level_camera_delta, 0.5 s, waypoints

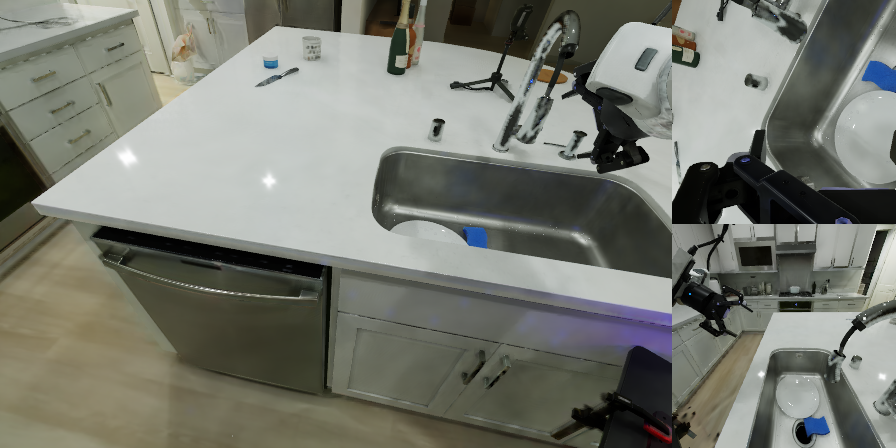R 377 220 468, 15 59 80, 32 73 -60, 89. Camera 525, 3 69 73, 100 -4 0

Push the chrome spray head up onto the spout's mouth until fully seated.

R546510622513465436500
